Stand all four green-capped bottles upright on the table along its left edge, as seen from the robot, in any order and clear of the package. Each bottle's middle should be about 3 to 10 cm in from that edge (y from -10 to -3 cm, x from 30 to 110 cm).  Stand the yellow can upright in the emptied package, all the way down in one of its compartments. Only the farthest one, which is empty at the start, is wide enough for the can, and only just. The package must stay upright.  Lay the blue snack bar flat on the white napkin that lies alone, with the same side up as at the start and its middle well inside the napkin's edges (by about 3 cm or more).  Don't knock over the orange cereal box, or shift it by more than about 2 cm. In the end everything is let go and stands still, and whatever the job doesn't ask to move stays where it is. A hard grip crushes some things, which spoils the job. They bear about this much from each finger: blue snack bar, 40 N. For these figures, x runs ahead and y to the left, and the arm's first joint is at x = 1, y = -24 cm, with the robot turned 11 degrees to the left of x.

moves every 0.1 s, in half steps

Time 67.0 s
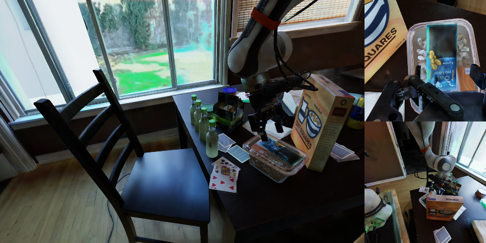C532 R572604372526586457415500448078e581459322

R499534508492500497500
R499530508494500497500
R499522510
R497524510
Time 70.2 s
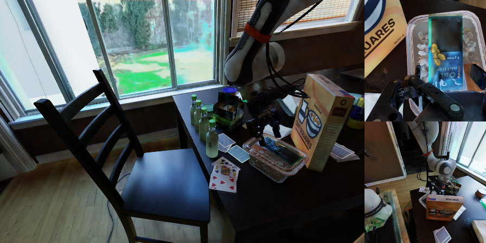C532 R572610374528584455415500447078e579465327

R500502496500500502460
R500500498500500502460
R498500498500500502460
R498500500502500502464
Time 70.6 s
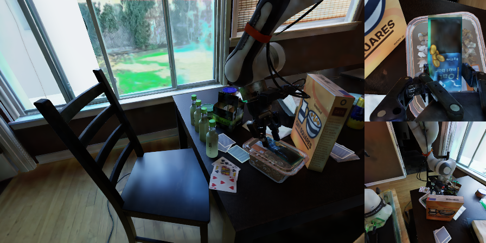C532 R572610373528584454415500447054e579465327

R498500500502500502474
R498502502502500502477
R498502502502500502478
R498504502502500502478
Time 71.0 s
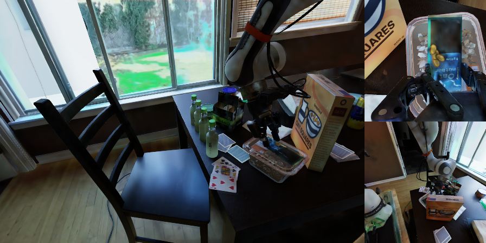C532 R572610373528585455415500447051e579464327

R498504502
hold
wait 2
R495486508
R493470513
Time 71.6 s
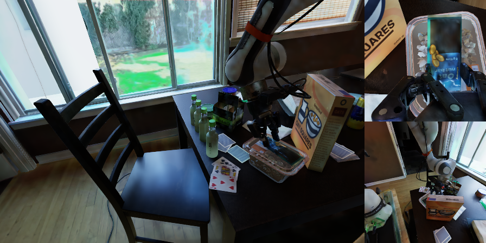C532 R572609373528585455415500447050e579464327

R493446537500506500490
R493426561498510500490
R503434580496520498490
R512452593494526499490
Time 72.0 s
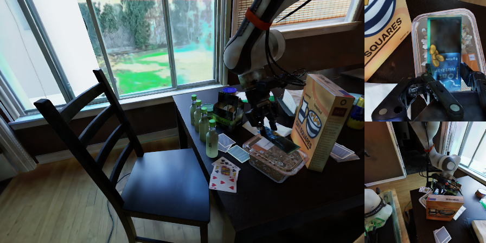C532 R571601381525586456413501452050e580463326

R520474599494530499490
R519494579492524499490
R521510581492526497490
R519516583490528497490
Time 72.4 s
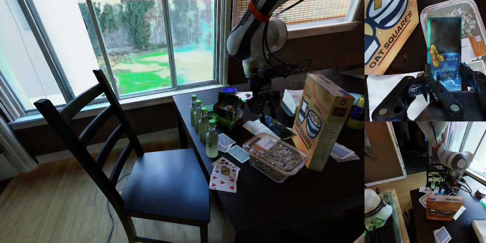C532 R575597393519587454407500463050e582466330

R519516587490528497490
R528514592490536499490
R534516595492546499490
R526514572492538499490
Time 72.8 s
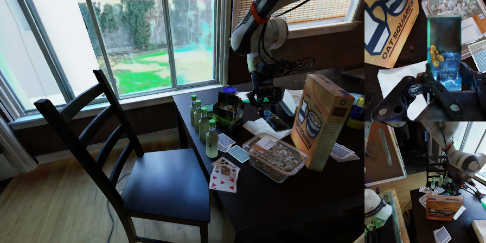C532 R579598405510587451402500479050e585474337

R532516572492540499490
R534518573490544499490
R523516558490536499490
R531522564490540499490
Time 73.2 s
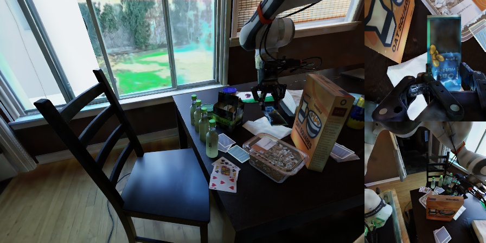C532 R584598414500587450400499498049e589481343

R536528567492544499490
R534544565492544499490
R533560561492540499490
R524582544490526499490
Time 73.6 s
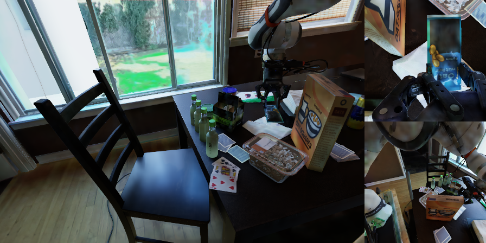C532 R590603422490587451402499518048e593490348

R513598529490514501490
R501584516490508501490
R495580510492504501490
R493568509494504501490
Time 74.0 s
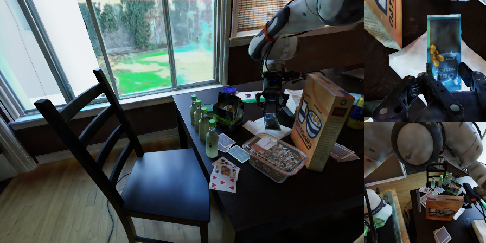C532 R591614424489586450402500521048e595501352

R495560506494504501490
R497554506
R497550506
R497544506
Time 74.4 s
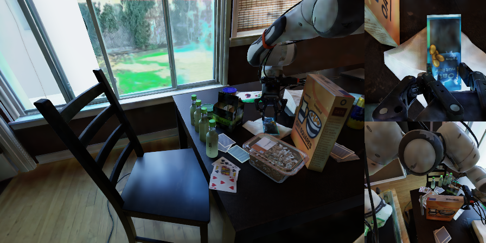C532 R591620424489585449402500521048e594506353

R497540506
R499536506
R499536506
R499536506
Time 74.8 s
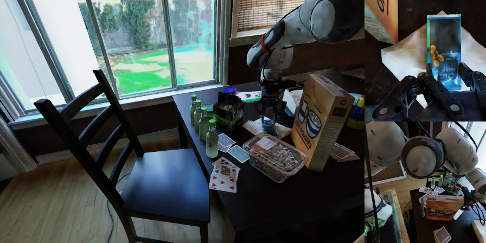C532 R591623425489585449402501521048e594508353

R497536506
R496530504
R496526504
R496520504
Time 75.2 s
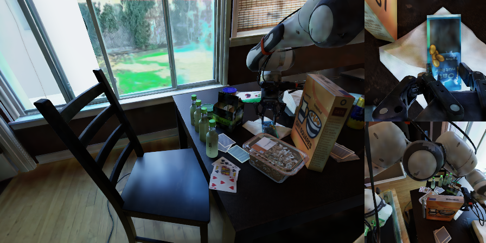C532 R591625425490585449402501521048e595510354

R496518504
R496516502
R496516502
R496514500
